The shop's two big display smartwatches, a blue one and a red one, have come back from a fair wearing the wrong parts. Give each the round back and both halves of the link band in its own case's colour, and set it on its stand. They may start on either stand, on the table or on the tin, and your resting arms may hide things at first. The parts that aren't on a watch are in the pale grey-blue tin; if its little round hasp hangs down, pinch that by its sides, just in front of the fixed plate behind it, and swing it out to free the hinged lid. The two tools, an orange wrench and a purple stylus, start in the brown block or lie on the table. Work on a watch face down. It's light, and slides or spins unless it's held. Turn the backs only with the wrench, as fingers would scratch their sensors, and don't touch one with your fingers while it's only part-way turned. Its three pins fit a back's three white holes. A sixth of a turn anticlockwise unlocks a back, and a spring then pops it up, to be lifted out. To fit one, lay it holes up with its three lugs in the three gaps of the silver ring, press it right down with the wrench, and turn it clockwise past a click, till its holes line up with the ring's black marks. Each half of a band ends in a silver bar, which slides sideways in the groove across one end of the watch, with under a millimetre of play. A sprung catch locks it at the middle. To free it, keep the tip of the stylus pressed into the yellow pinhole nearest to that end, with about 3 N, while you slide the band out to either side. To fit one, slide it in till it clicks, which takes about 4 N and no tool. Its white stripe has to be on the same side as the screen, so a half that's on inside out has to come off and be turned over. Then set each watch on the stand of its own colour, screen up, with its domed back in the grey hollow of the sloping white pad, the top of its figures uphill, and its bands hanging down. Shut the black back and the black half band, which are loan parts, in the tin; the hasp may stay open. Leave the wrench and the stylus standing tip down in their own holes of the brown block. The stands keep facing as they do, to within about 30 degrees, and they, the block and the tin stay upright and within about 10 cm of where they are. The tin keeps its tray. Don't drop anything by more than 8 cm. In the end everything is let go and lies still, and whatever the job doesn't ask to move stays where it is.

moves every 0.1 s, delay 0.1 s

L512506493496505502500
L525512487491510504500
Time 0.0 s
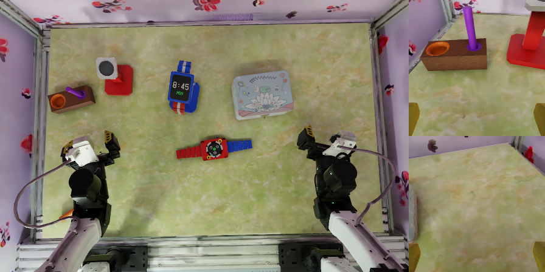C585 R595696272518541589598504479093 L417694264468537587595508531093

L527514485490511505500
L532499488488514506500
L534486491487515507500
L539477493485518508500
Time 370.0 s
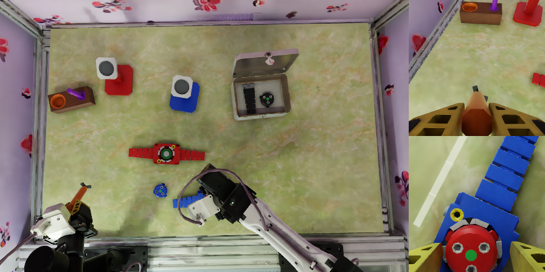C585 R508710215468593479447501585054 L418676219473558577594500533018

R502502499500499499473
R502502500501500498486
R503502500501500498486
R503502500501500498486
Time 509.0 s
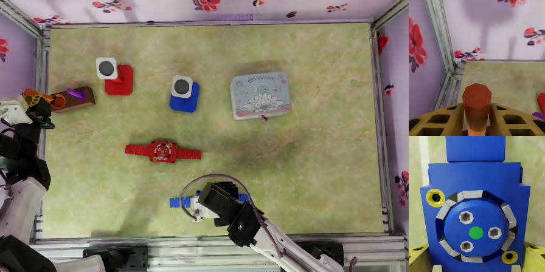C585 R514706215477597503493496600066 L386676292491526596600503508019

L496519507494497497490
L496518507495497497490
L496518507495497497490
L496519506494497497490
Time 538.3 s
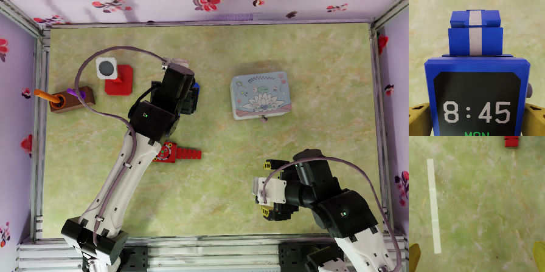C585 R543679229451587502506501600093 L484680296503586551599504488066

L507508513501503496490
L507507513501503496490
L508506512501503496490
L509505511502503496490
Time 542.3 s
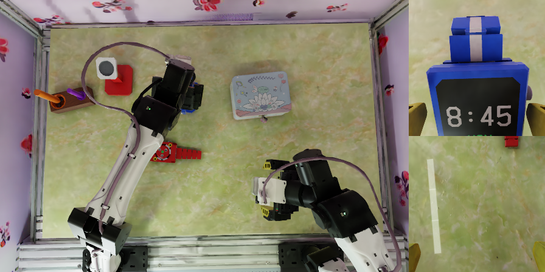C585 R543679229451587502506501600093 L486685300507586550599501485086

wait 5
L502491496501500499500
L504484492502501499500
L503478490503501498500
L502471488504501498500
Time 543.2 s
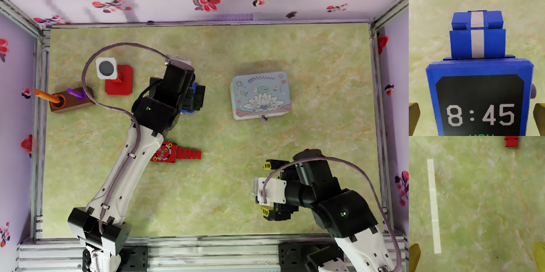C585 R543679229451587502506501600093 L485685299507587550599501485092

L502465489506501497500
L502465489506501497500
L502475491504501498500
L504484494503501499500
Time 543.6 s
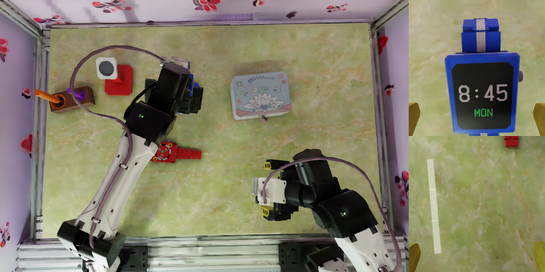C585 R543679229451587502506501600093 L484677297508584553599500485092

L504492495
L504494496
L505494496
L505493496
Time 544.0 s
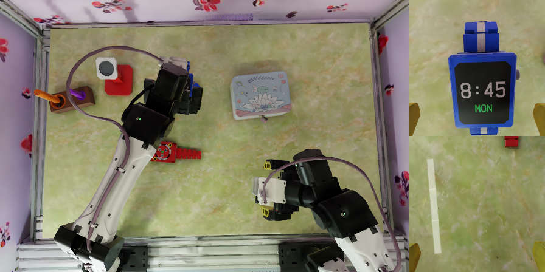C585 R543679229451587502506501600093 L484676296508584554599500485092

L504493497
L503493498
L501494500
L500497500
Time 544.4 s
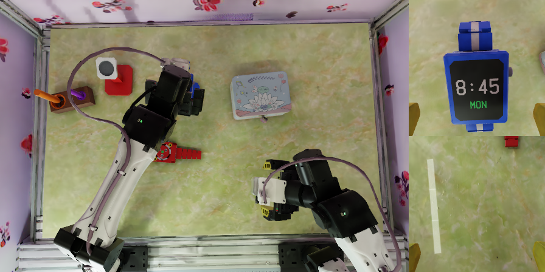C585 R543679229451587502506501600093 L485675296509584554599500484092

hold
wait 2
L498491488500501499500
L496483476
L495475468502502499500
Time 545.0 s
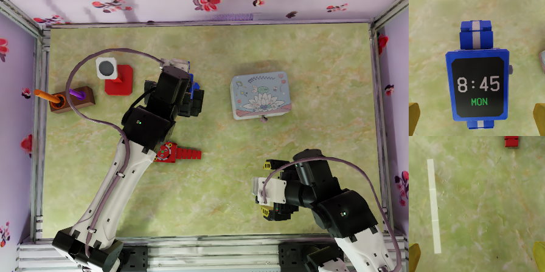C585 R543679229451587502506501600093 L485674294509584554599500484092

L495467472504503499500
L493468478503503500500
L488472496507505505500
L483479507509507511500
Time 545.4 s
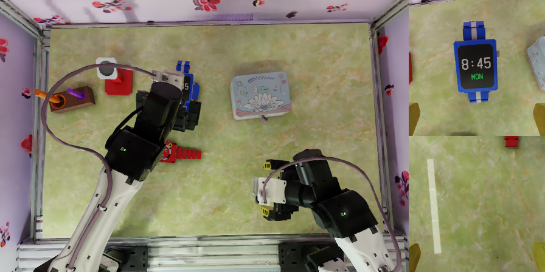C585 R543679229451587502506501600093 L484661286512579560598499481092

L479487507513510515500
L478489503516511515500
R501487495 L475488501519512515500
R503474490 L478481504523512514500
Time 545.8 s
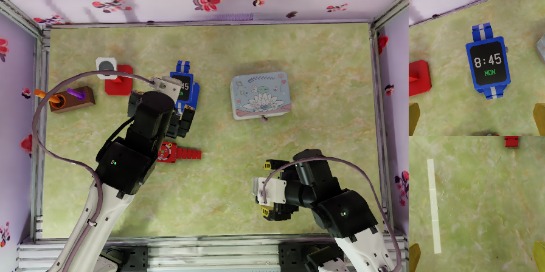C585 R543679229451587502506501600093 L479659283509576565595514472092

R492469500 L480478508525513513500
R481468511 L482479508525513513500
R482478511 L488481512520509509500
R477496512498502499500 L491482512518508508500
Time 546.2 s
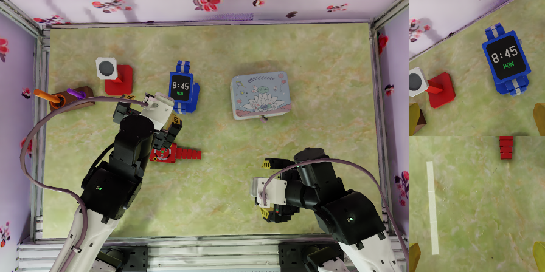C585 R540671230449586503504499600093 L472656279508564576588532464092

R473506513498504499500 L492482511517508507500
R464507518500503499500 L489486507517508508500
R472502520503504500500 L491486507514506506500
R470500524505505501500 L493484507514508505500
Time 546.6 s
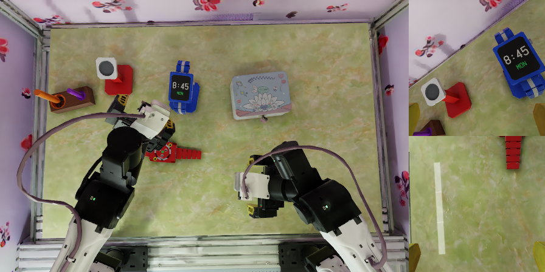C585 R531674231451587496502506600093 L468654279509555583581544462092

R467500526506505501500 L494484506515509505500
R458503527506504501500 L492487503516510506500
R455507527506504501500 L493486502517511507500
R456508527507505502500 L495483503518513507500
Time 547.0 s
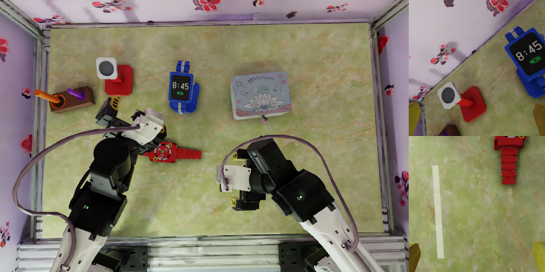C585 R521677235451587496503506600093 L464653278509547588575555463092

R458506526507505502500 L496481503518513507500
R457505527507505503500 L496480503518513507500
R455505528507505503500 L496481501518514508500
R457505527507505503500 L497482501518514508500
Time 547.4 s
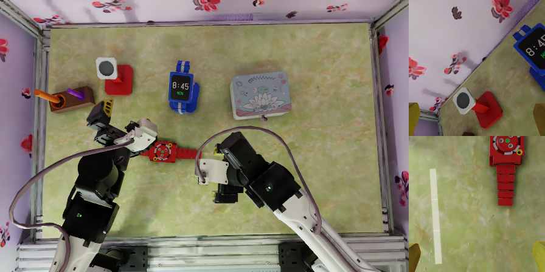C585 R509682238452587497504505600093 L460651276513537592567566465092

R456506526507505503500 L497482500518514508500
R455507526507504503500 L498481499519515508500
R456506525507504503500 L498481498518515508500
R456507525506504503500 L498481497519515508500
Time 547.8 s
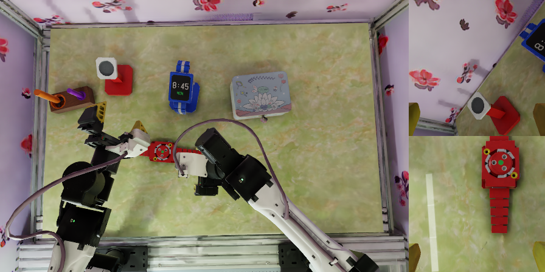C585 R496687242451587498504504600093 L455650275518527595557576468092

R456508525506505503500 L498480497519515509500
R457507524506505503500 L499482496518515508500
R456509523506504503500 L498481495519515509500
R455510523506504502500 L498481494519516510500
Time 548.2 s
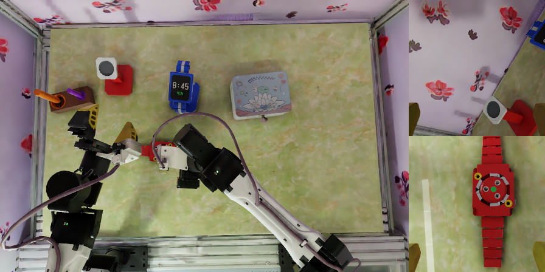C585 R484691246450587500505503600093 L451648273524517596547584473092

R458509523506504502500 L498482494518515509500
R466518519504504500500 L496482492520517511500
R474526516502504498500 L495482489522518512500
R478530514501504498500 L493484488523519514500
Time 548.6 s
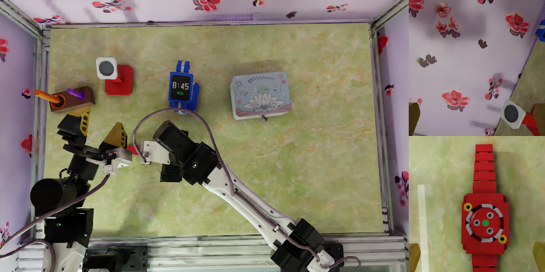C585 R472697250449586501505502600093 L447645271532506594537591482092

R480530513501504498500 L495484488523520515500
R485520510502503499500 L501489491518517512500
R489508508503503500500 L499496493516517512500
R493500506504503501500 L496501494514516511500
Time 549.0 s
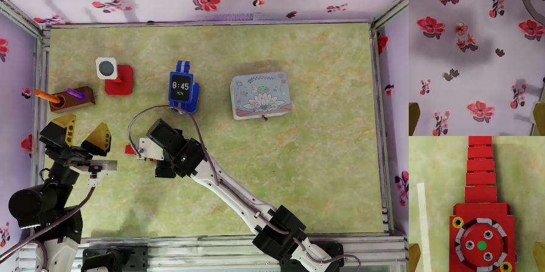C585 R468706251452588499506504600093 L442640268543492590524597497092

R493497506505503501500 L491504495513515511500
R494497507505503501500 L493505496511513509500
R494497507505503501500 L498504495510513508500
R494497507504503501500 L498504496508511507500
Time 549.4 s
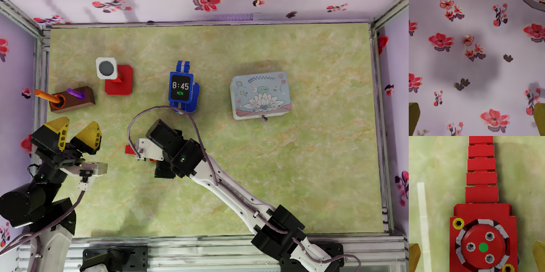C585 R468707251452588499506504600093 L438639267552486585516599506092

R494497507504503501500 L496505498507510507500
R494497507504502502500 L494505499506509506500
R494497506504502502500 L493505501506508506500
R495497505503501501500 L494503501504507504500
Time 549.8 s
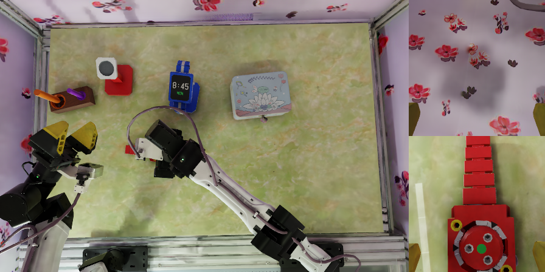C585 R468707252452588501507503600093 L437640266558483580510599513092

R498498503 L497500502503506503500
L499499502501505501500
L498500504500504500500
L497503505498503500500
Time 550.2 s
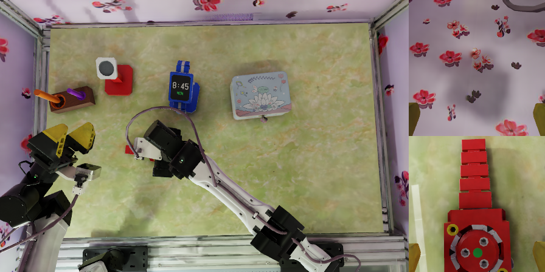C585 R467706252452588503508501600093 L437640265561482577507598518092

L496504506497503499500
L496504505497502499500
L498504503
L499502501
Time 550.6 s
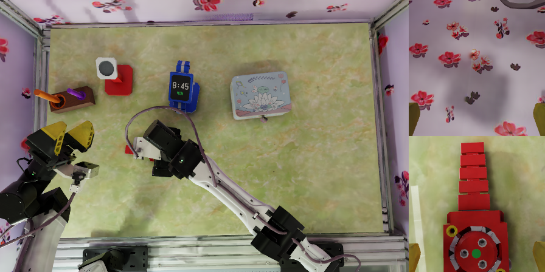C585 R467706253451587504508500600093 L436640266563483576508598516092

R501502499
R501502499
R501502499
R501502499
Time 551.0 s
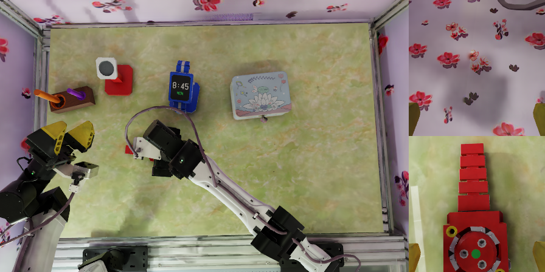C585 R466705253451587504508500600093 L436640266563483575508598515092

R501502499
R498508499
R496513499
R494518499
R493518499
R492512500
R491506501
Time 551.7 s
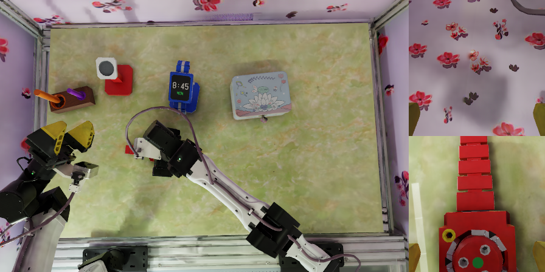C585 R466711252453588502508502600093 L436640267563483575508598515092

R490503503501500502500
R490503503
R491506502
R493510500
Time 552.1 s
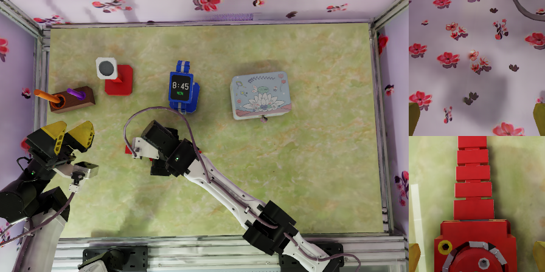C585 R464712253452588502507501600093 L436640267563483575508598515092

R493508500
R494505500
R495501501
R495499501
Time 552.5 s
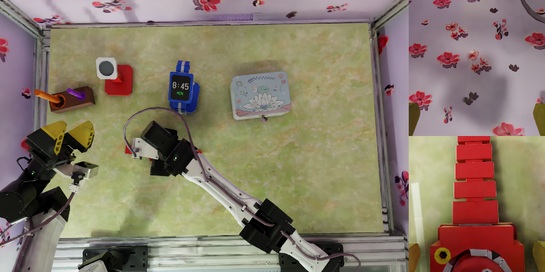C585 R464715252453588501507502600093 L436640267563483575508598515092

R495499501
R495499501
R496500501
R497500501
hold
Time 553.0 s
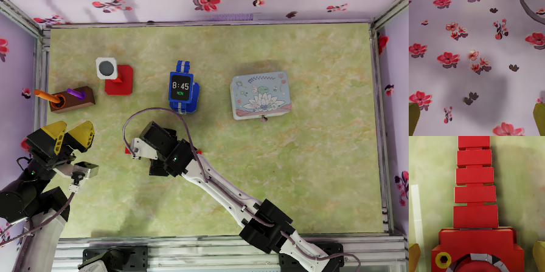C585 R463714252452588502507502600093 L436640267563483575508598515092

hold
hold
hold
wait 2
R500500500500499499460
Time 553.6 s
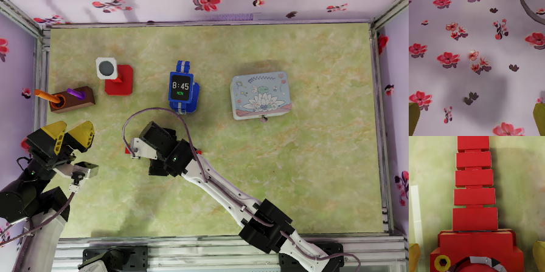C585 R462714253452588502508501600093 L436640267563483575508598515092

R501500500500499499460
R501500499500499499479
R503501498499499499487
R503501498499500499487
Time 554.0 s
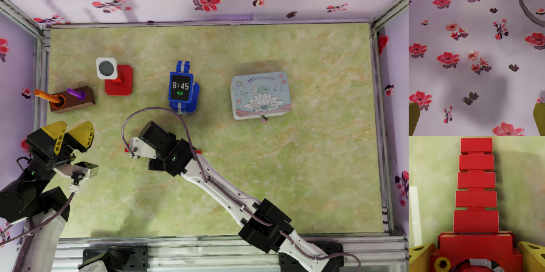C585 R462714253451587503508501600066 L436640267563483575508598515092

R503501497499499499487
R503501498
R503501498
R503501498
R503501498
R503497498
R503494498500500500490
R503489498
R504484497501500501490
R506476495
R509468494502500502490
R507468495502500502490
R504468498503500503490
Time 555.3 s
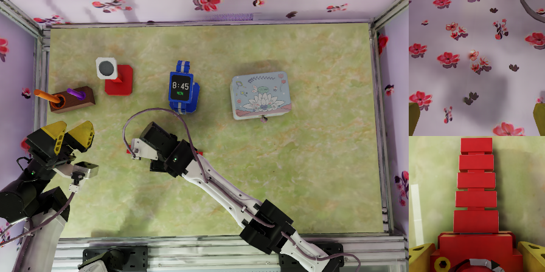C585 R464714252453588502507502600066 L436640267563483575508598515092

R499468502504500505490
R498468502504500505490
R497469503504500505490
R497468503504500505490
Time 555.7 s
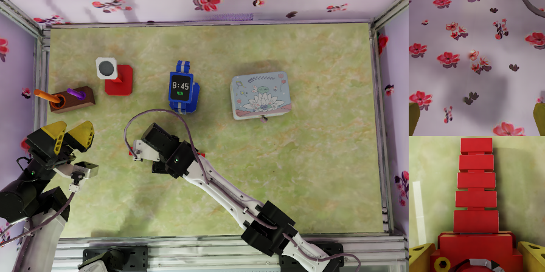C585 R465714251454589501507503600066 L436640267563483576508598515092

R496469504504500506490
R495472504504500505490
R495481504503500504490
R497493503502500503490
